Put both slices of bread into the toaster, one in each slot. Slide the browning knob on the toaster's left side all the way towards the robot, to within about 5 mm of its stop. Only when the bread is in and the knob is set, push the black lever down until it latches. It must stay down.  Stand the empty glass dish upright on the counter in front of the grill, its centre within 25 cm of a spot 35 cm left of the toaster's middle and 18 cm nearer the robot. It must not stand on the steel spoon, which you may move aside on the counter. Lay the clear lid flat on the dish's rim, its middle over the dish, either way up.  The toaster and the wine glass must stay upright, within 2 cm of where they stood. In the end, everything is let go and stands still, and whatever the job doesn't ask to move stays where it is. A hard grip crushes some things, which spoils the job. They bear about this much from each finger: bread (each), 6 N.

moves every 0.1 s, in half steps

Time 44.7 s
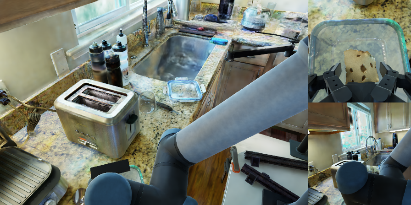C540 R479653320492590542597496525075

R502508502
R502508502
R502510502
R502512502
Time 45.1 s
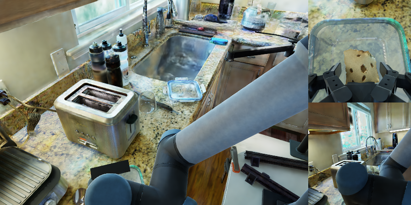C540 R479653320492590542597497525075

R502512502
R502510502
R502510502
R502510502
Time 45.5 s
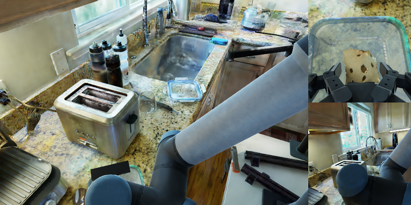C540 R479654320492590542597497525075

R502510502
R502508502
R502506502
R502506502
R502506502
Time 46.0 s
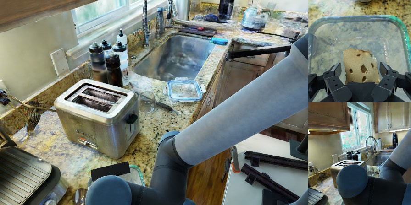C540 R479655320493590542597496525075

R502504500
hold
hold
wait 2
R500500500500500500486
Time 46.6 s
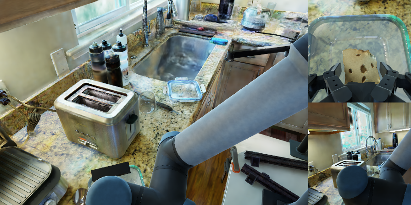C540 R479655320493590542597496525074

R500500500500500500486
R500500500500500500487
hold
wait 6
R500472502
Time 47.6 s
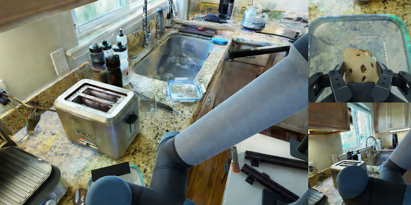C540 R479655320493590542597496525061

R499442506
R497418508
R495416508
R500414520492508503500
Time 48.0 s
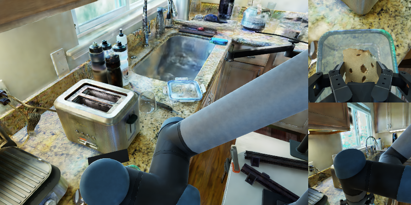C540 R480643321494591541597496524061

R507410535482514504500
R513412553471522505500
R517414560467524505500
R518416564465526507500
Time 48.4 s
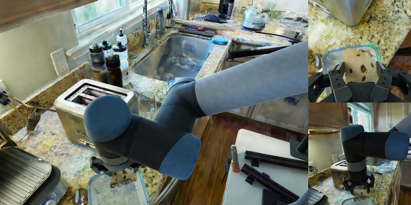C540 R483628330496597525599501511061

R518416562465526507500
R518416564465526507500
R520416564465526507500
R520414564465526507500
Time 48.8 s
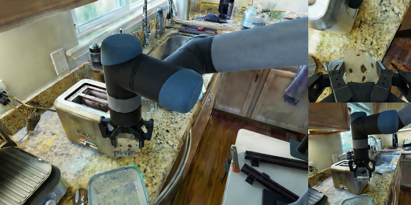C540 R487614342496600503600505494061

R520414564465526507500
R518414564465526507500
R520416564465526507500
R520416562465524505500
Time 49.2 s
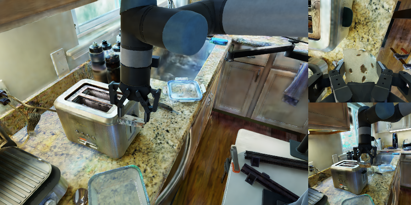C540 R491600353491598481597504476061

R520416564465524505500
R518416564465526505500
R520418564465526507500
R512448541480516504500
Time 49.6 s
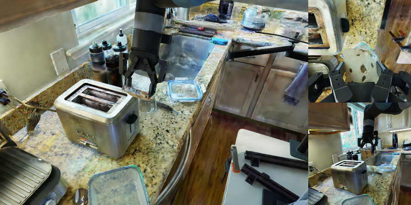C540 R494586364484591462592500460061

R504478518492506501500
hold
R498496500
R498496500
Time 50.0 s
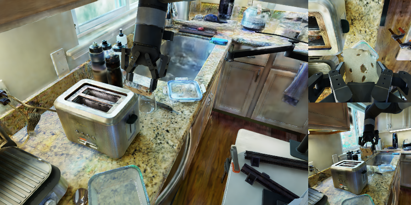C540 R495584366483591461591499459061

R498496500
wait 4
R494498503498500502500
R479496514490498503500
R455496530479494506500
